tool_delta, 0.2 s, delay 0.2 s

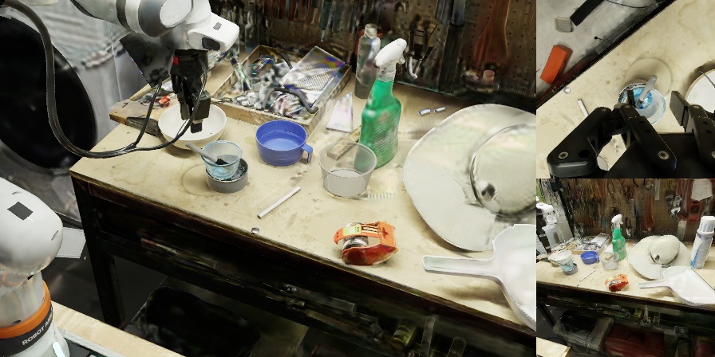R -141 771 1088, -1 100 -2, -44 1 90, 44. Camera 939, 0 64 77, 100 0 0

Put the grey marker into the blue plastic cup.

R497510517499499512499
